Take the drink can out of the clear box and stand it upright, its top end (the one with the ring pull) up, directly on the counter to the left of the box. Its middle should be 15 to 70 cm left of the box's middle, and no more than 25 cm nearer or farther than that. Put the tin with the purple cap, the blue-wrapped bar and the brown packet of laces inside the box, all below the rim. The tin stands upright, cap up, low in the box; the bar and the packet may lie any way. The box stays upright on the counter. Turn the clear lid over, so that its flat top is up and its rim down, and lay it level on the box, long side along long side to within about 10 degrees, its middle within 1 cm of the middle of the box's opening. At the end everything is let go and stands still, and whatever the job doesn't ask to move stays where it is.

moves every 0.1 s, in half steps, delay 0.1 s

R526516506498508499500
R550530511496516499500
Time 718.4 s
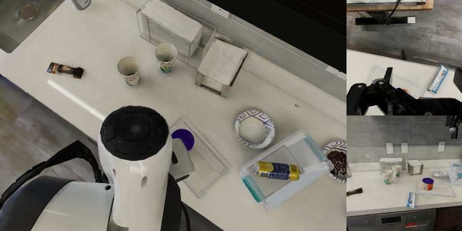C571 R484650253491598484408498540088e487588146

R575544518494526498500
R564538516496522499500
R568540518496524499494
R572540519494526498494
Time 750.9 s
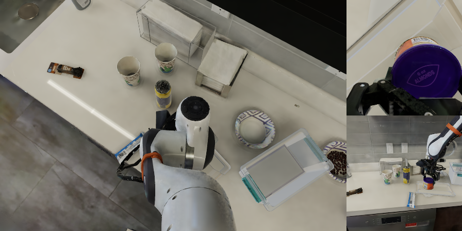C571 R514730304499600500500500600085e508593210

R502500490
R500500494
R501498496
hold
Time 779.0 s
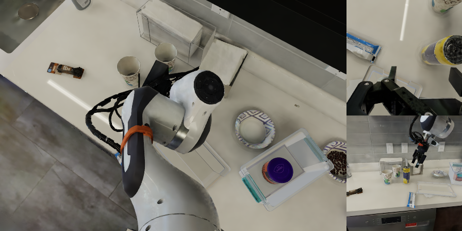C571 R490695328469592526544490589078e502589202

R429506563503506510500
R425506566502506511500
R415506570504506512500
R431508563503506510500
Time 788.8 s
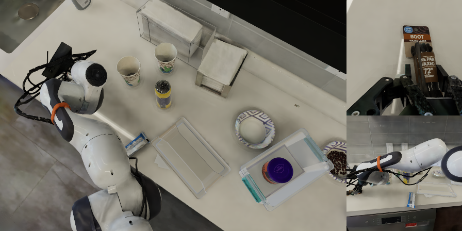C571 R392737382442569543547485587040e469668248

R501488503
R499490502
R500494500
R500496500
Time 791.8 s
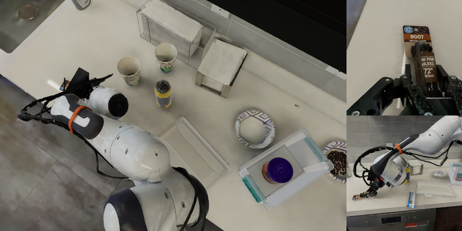C571 R409736356440568542546486588040e496635248

R515500484501504496517
R512498485501502496517
R508498490501502498517
R506498496501500498517
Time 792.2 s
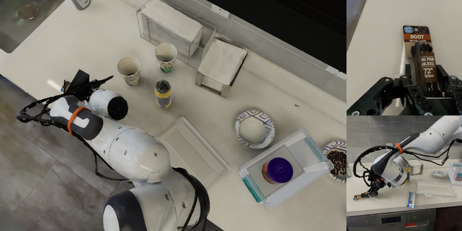C571 R410736354442569543547485587049e496634247

R503500499500500500509
hold
hold
R497502503
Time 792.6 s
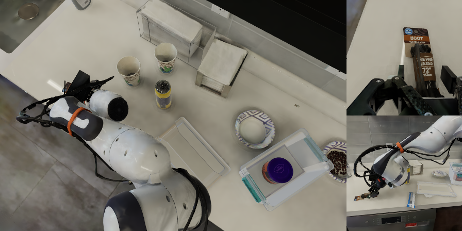C571 R411736354442569543547485587058e495633247

R497502503
R497502503
R497502503
R497502503
R497504503491500490500
R496506505482500480500
R495504507473500470500
R500500500500500500500
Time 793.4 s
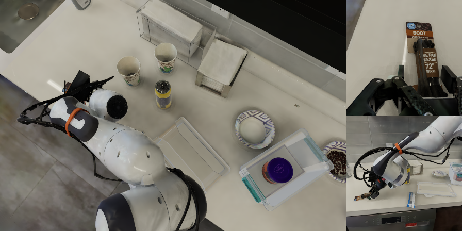C571 R410736353443571542546485588058e493632246

R500500500500500500500
hold
R496502500
R496502500
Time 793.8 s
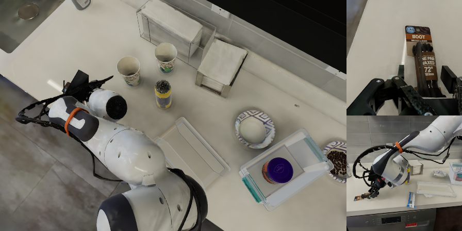C571 R411736353443571542546485588058e494631246

R496486500
R496468500
R496454500499500497500
R496442499495500496500
R495454496486500486500
R500470496480500479500
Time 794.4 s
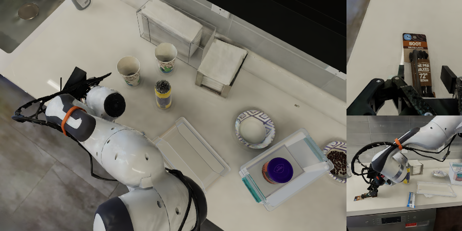C571 R410731354443571542545485588058e492629244

R498480499476502474500
R496482505477502472500
R497488507475502471500
R501494509475504469500
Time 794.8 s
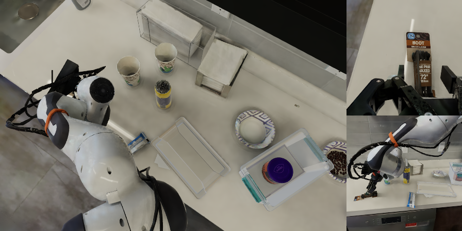C571 R409728353452582532542490590058e480623239

R504498512475504469500
R504500512475504469500
R502500516475504469500
R501506520477504470500
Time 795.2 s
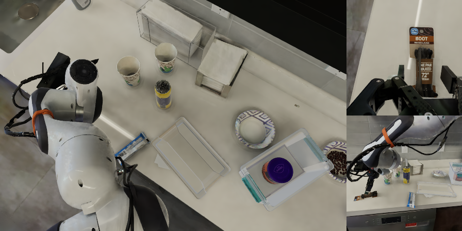C571 R409726352464591521541496591058e473623237

R500510523478502468500
R500516523479502466500
R499534525485504473500
R499548525491504479500
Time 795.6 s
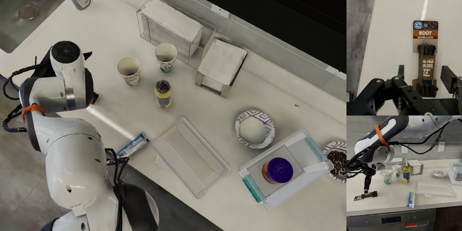C571 R409725352475596509540501592058e469629239

R501558524497504486500
R505556521498504489500
R506546517500504489500
R505534515501504492500
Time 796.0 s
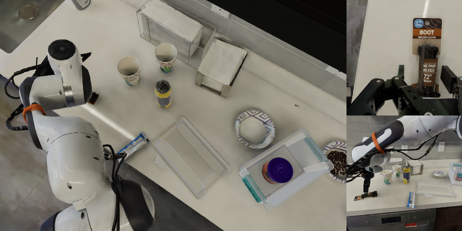C571 R408733354478597507540502592058e467636241

R506528513501504492500
R506522513501504492500
R505522515503504493500
R505524515503504493500
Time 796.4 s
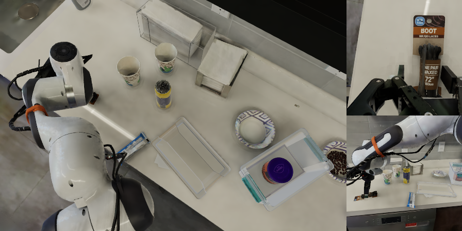C571 R408735353478597507540503592058e466638242

R505522515503504493500
R504518517503504493500
R504514517503504493500
R504512517503504493500
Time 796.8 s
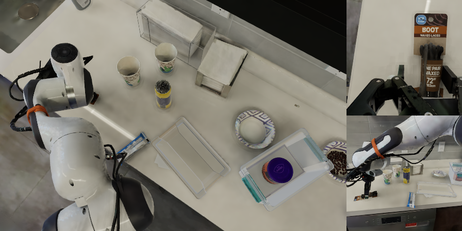C571 R408737353478597506540503592058e466639242

R505510515503504493500
R505510515503504493460
R504510512502504494460
R502508507501502496460
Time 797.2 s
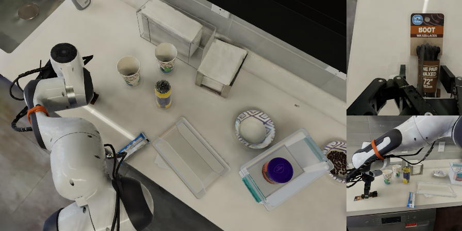C571 R409738355480598508541501591044e466640243

R501504503501500496460
R500500500501500498466
R501498498498500499471
R503500497498500499471
